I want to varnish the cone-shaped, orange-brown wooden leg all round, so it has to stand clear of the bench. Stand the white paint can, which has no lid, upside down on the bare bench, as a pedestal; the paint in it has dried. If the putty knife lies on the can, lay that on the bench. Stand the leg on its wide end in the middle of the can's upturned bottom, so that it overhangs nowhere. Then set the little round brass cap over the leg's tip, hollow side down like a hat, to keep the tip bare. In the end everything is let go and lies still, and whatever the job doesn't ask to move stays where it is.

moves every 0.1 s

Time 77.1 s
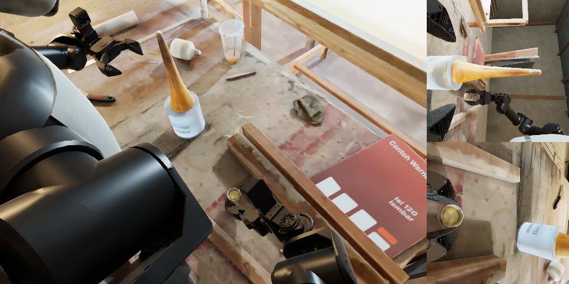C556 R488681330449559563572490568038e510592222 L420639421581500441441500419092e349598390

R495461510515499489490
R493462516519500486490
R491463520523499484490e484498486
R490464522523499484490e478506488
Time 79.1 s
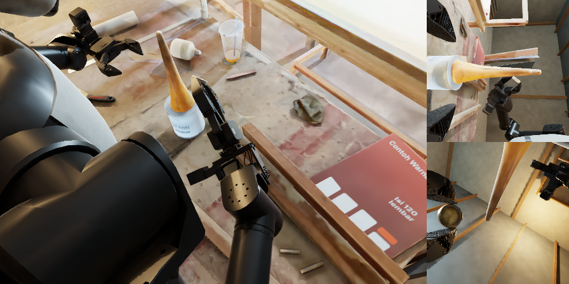C556 R474611374458451577477424439038e488619242 L420639421581500441441500419092e349598390

R493467522524500483490
R493468523524500482490
R493467522524500482490
R493468522523500483490
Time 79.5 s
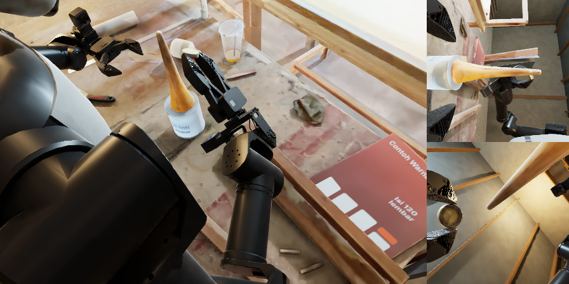C556 R471598382444440557461459418038e490623261 L420639421581500441441500419092e349598390

R492469522523499484490
R487476522520499486490
R483481522516500488490e511493542
R475491520511500492490e508493532
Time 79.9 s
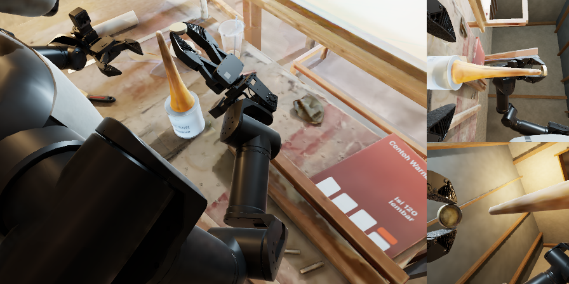C556 R465589391432439540456491411038e492623279 L420639421581500441441500419092e349598390

R468498519507499494490
R467503516504499497490
R472502514504500498490
R481502510e506495514
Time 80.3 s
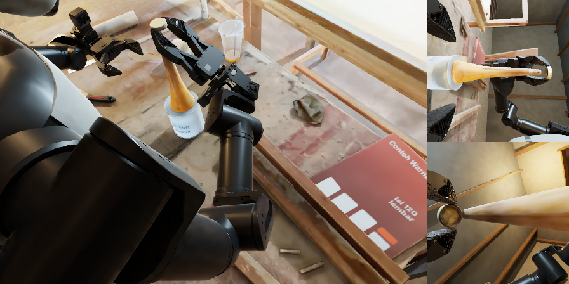C556 R453590397429439536455499411038e489622288 L420639421581500441441500419092e349598390

R487500506e513493509
R493503502
R497502500
hold
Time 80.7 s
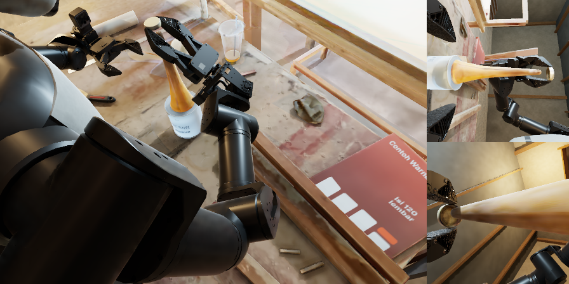C556 R450590398429440536456499410038e492620290 L420639421581500441441500419092e349598390

hold
R502501501
R503503501
R503506501
R504508501e509495506
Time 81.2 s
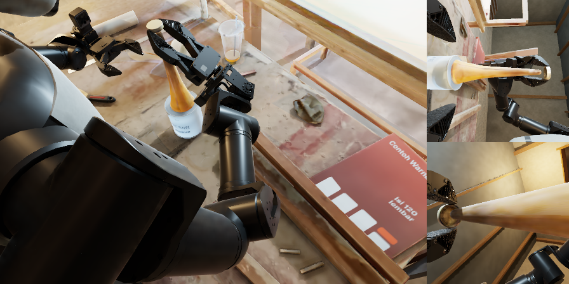C556 R451592398429439536456499410038e492620290 L420639421581500441441500419092e349598390

R503508501e511494506
R501511501
R500509500
R500507500
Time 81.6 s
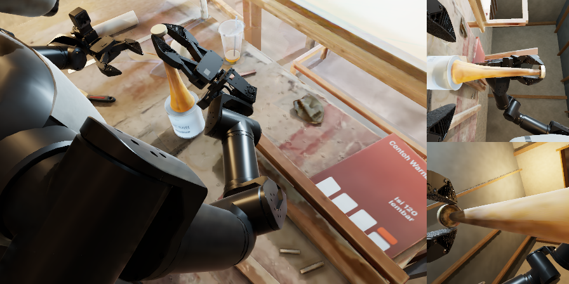C556 R452595398429440536456499410038e495619292 L420639421581500441441500419092e349598390

R499505500e505496505
R499505501e506495506
R499506501
R500504500
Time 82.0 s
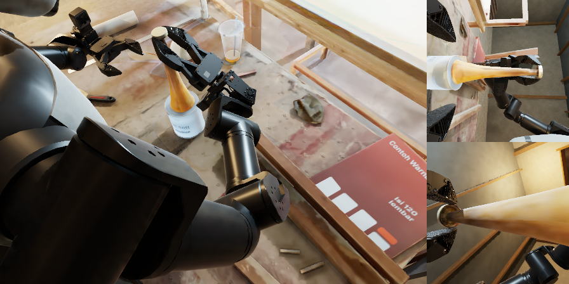C556 R452597398429440536456499410038e496618293 L420639421581500441441500419092e349598390

hold
hold
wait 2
R499500500501499499524
R499500500501499499524
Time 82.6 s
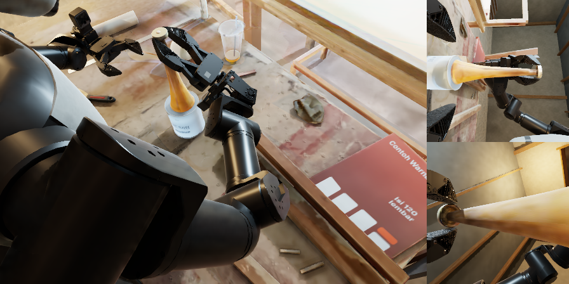C556 R452597398428440535456500410045e496618293 L420639421581500441441500419092e349598390

R500500501500500500521
R500500500500500500509
hold
hold
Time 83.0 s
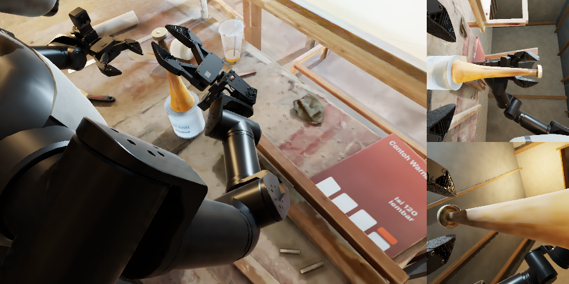C556 R452597398428440535456500410060e496618293 L420639421581500441441500419092e349598390

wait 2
R502500499
R504500498
R512502494500500500515
R518503491500500500515
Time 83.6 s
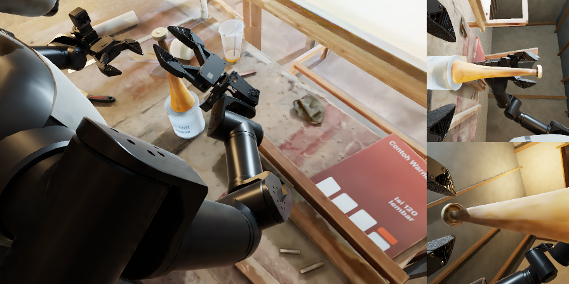C556 R454598397428440534457500410067e497617292 L420639421581500441441500419092e349598390

R527506489500501500519e517495490
R532507486500501500512e519494489
R535512484499500499508
R537513483
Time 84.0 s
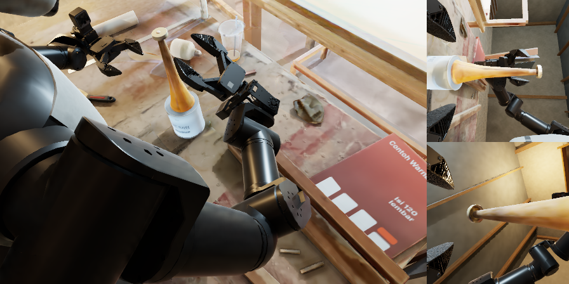C556 R467601390428439534457501410082e503616289 L420639421581500441441500419092e349598390

R530510488
R521508493
R510504496
R505502500
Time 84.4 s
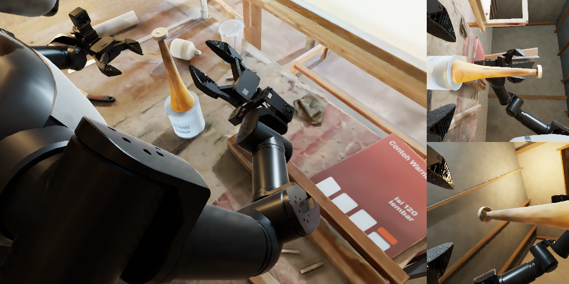C556 R474603387428440534457500410083e505615287 L420639421581500441441500419092e349598390

R502500500
R502500500
hold
hold
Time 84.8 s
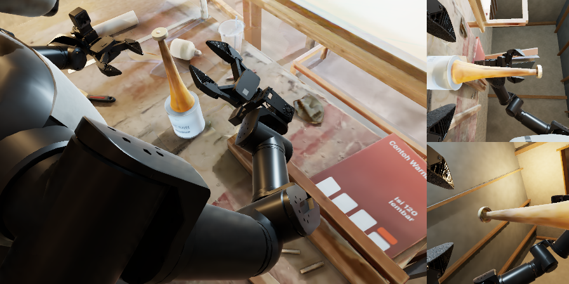C556 R474604387428440535457500410083e505615287 L420639421581500441441500419092e349598390

hold
hold
hold
hold
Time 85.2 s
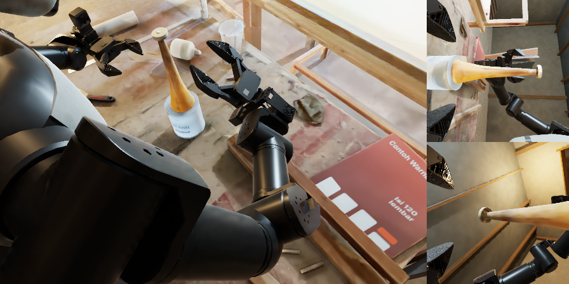C556 R474604387428440535456500410083e505615287 L420639421581500441441500419092e349598390

hold
hold
hold
hold
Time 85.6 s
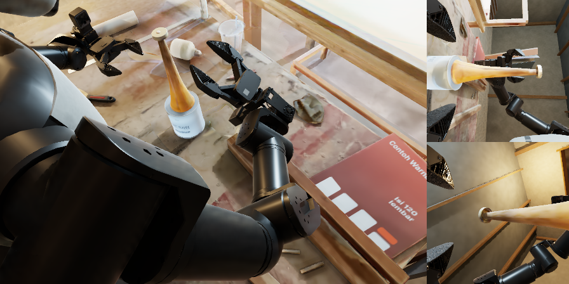C556 R474604387428440535456500410083e505615287 L420639421581500441441500419092e349598390

done
